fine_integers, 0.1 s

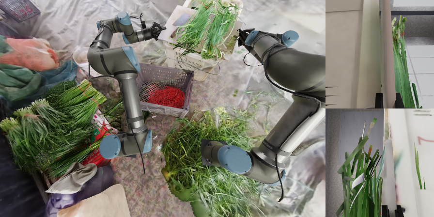R 865 -453 345, 84 55 0, 0 0 -100, 8. L 870 97 349, 35 -94 2, 0 2 100, 14. Camera 64 13 931, 28 7 -96, 9 -100 -5
86504,-45330,34485,-14292,7747,-7739,797,87021,9728,34876,15343,2778,2773,1382

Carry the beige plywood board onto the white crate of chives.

86508,-45225,34334,-14311,7756,-7728,4472,87114,9724,34884,15342,2789,2756,4512
